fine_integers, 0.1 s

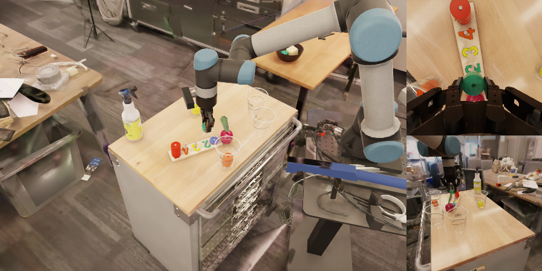R 592 183 117, -2 0 -100, 51 -86 -1, 34. Camera 356 1050 964, 20 -68 -71, -96 -28 0
59205,18348,11650,-30266,-8350,303,3367

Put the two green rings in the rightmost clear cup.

58547,17002,15768,-30295,-8346,157,2379
